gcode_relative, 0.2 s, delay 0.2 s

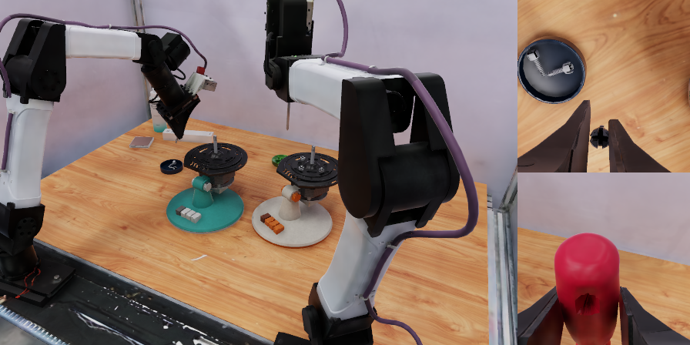R 402 -109 370, 98 17 -2, 17 -98 -1, 28. L 446 193 136, 38 -24 -89, -60 -80 -4, 10. Camera -369 -308 585, 81 28 -52, 33 -94 1

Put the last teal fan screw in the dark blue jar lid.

T1 G91 G1 X0.0 Y0.0 Z0.0 A0.0 B0.0 C0.0 S0.0
T2 G91 G1 X5.7 Y8.0 Z-10.0 A0.5 B0.8 C-1.2 S4.5
